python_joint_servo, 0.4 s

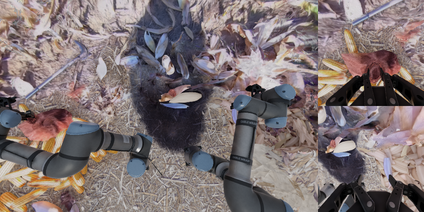R joints -114 -81 -106 -91 97 -15, 311 -458 253, -8 16 -98, -17 -98 -14, 87. L joints -19 -126 -61 -83 91 54, 364 868 185, -1 1 -100, 28 -96 -1, 36. Camera 214 93 1144, 17 -6 -98, -8 -100 4
right.servo_j([-1.989, -1.414, -1.849, -1.590, 1.685, -0.260])
right.gripper.move(0.087)
left.servo_j([-0.337, -2.200, -1.062, -1.445, 1.586, 0.945])
left.gripper.move(0.036)

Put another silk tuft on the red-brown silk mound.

left.servo_j([-0.245, -2.227, -1.023, -1.461, 1.572, 0.971])
left.gripper.move(0.000)
